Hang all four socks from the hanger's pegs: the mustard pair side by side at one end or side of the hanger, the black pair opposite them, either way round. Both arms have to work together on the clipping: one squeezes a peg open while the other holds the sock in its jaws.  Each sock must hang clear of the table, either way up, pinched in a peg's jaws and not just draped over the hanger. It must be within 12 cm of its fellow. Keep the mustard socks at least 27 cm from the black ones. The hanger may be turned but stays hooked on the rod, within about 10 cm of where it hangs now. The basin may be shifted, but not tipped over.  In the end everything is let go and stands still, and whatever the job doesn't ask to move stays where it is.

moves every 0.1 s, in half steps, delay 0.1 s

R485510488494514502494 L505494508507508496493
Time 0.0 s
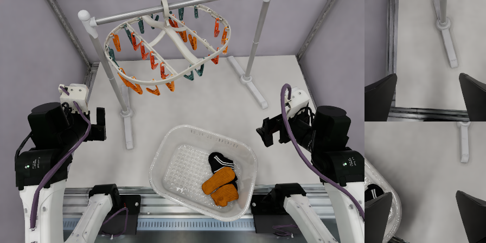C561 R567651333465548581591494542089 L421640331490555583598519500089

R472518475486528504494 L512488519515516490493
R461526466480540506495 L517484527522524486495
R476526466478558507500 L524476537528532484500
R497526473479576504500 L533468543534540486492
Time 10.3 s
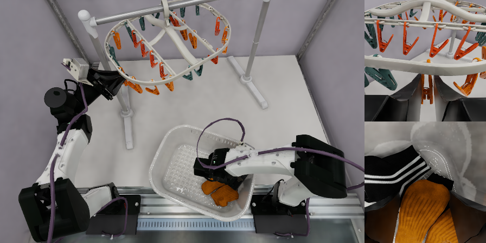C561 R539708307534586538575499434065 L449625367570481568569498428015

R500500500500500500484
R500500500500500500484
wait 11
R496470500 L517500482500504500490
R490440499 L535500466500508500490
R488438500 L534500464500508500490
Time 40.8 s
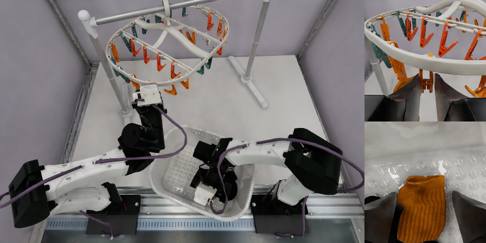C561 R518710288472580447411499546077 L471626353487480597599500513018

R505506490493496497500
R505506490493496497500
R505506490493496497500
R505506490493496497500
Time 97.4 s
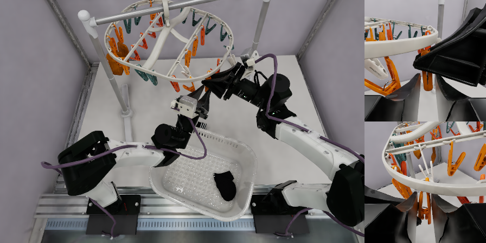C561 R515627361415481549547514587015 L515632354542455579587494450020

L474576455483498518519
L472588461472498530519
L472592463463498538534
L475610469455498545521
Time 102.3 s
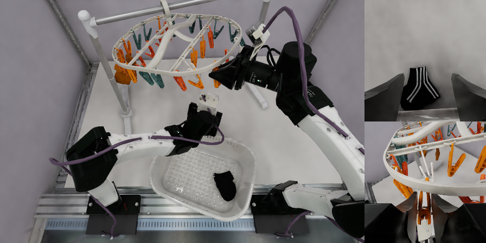C561 R519612354414505551551524583015 L519680357534545583592501462067

R498502504 L513554549458490515500
R498500504 L507570536451494520500
R499496503 L503580527447494522500
R498492501 L494586513445498521500
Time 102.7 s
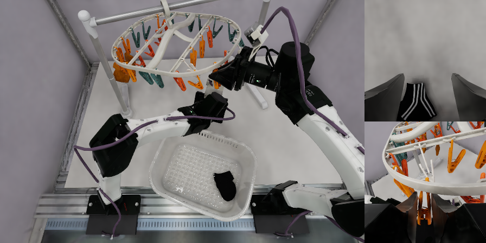C561 R519614355414507551551525582015 L524684369525558577595500469067

R498490501 L487588501443500522500
R497490499 L475588487442502521500
R498490501 L472584482442502521500
R498492501 L466576469444502520500
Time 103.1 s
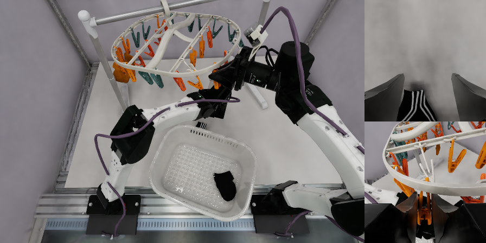C561 R519614355414507550550525583015 L525695374519575563596500471067

R499492503 L461568461445504519500
R499494503 L456550450450504518500
R499494503 L456534447455506515500
R501494502 L462522448463504512500
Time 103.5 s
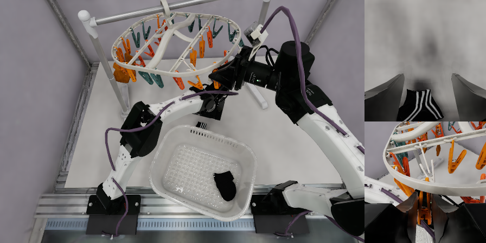C561 R519613355414507550550524583015 L521704372513588546596501471067

R501496502 L470514457470504509500
R501496502 L473512462475504509500
L477512467477504508500
L473512470477504508500
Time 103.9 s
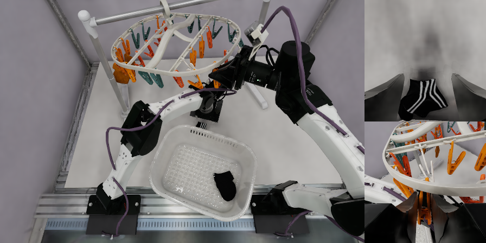C561 R519613355414506550550524583015 L518705369511592537595501470067

L471512469477502508500
L471512469477502508500
L474512471478504507500
L479508475483504506500
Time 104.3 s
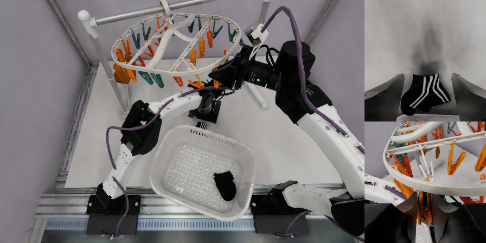C561 R519613355414506550550524583015 L516706367509594532595501470067

L484508479484504505500
L485506481487504506500
L486504483489504505500
L485504484489504505500
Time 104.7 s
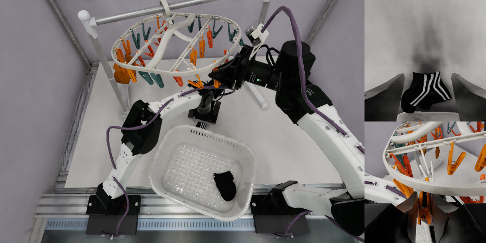C561 R519613355414505550550524583015 L516706366509595529595501470067

L486504485491502504500
L491504489493502504500
L497502495
hold
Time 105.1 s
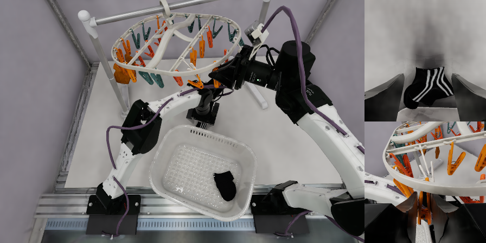C561 R519613355414505550550524583015 L514707364507597525595501469067

hold
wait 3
L503504498503500498500
L506512494
L505518492503498498500
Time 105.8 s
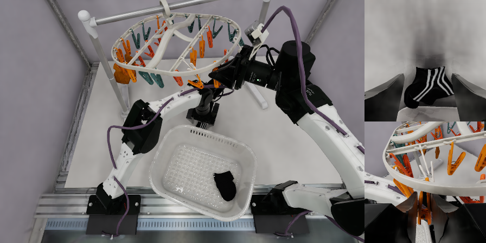C561 R519613355414505550550524583015 L514707364506597524595502468067

L505520492505496497500
L506514494505496497500
L508508497507498496500
L510504501507498496500
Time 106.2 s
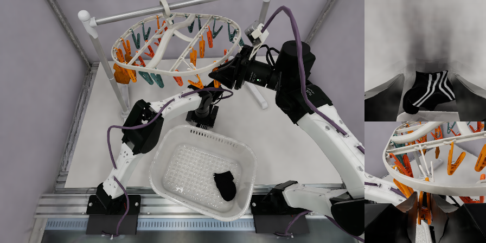C561 R519613355414505550550524583015 L513711363506597523595502468067

L507508500507498496500
L504508500505496497500
L503508498505496497500
L504502500505496497500
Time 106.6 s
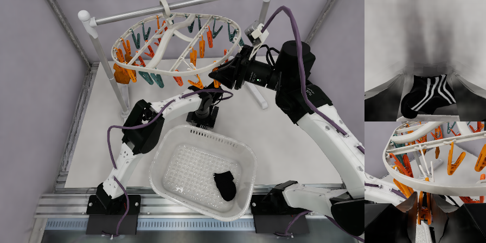C561 R519613355414505550550524583015 L514712363507597524595501468067

L504500500
L504498500
L503498498
L503498498
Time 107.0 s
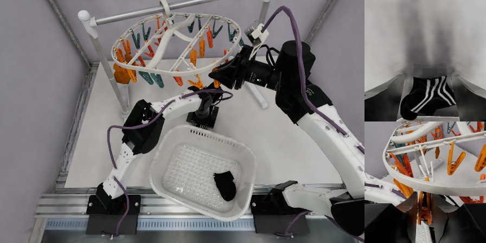C561 R519613355414505550550524583015 L514712363507597524595501468067

L502496499
L502494499
L503494501
L503496501
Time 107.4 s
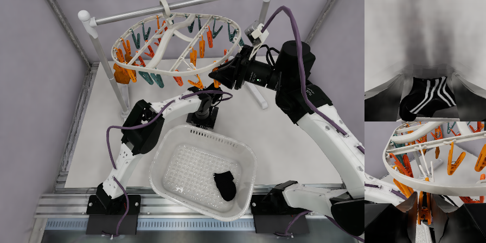C561 R519613355414505550550524583015 L514713363507596526595501470067

L502496499
L500496500
L498496501
L498496501
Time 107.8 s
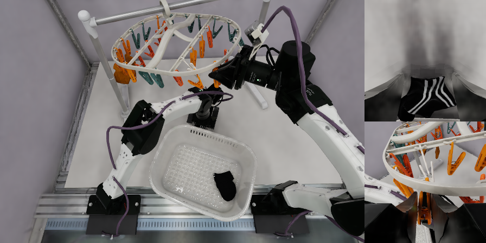C561 R519613355414505550550524583015 L514713363508596526595501470067

L498492501
L498488501
L498488501500500500480
L498488501501502502480
L498488501498502501485
L498488501
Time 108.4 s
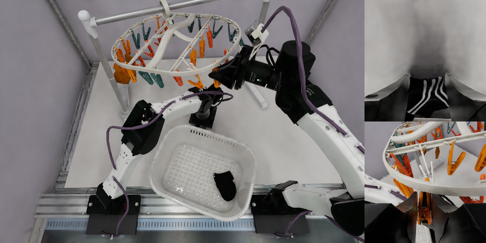C561 R519613355414505550550524583015 L514713363507596526595501470048

L498488501
L498488501
L500488500
L502490503500500500484
